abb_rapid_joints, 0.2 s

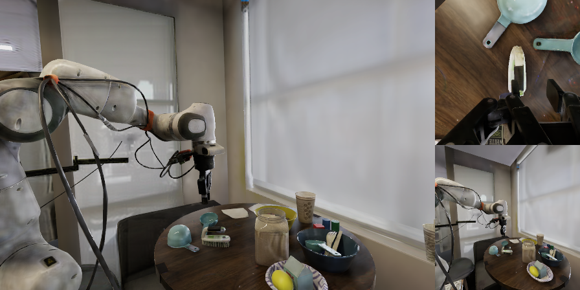R joints 36 -13 -16 -120 -4 107 58, 468 150 170, 2 1 -100, 58 82 2, 37. Camera 167 -556 418, 45 89 -6, 89 -45 -3
MoveAbsJ [35.5,-13.5,-15.9,-119.7,-4.3,107.4,57.6], vmax, fine, tool0;
g_MoveTo 37.0;

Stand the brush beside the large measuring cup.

MoveAbsJ [35.4,-13.2,-15.9,-119.5,-4.7,106.5,57.8], vmax, fine, tool0;
g_MoveTo 36.2;
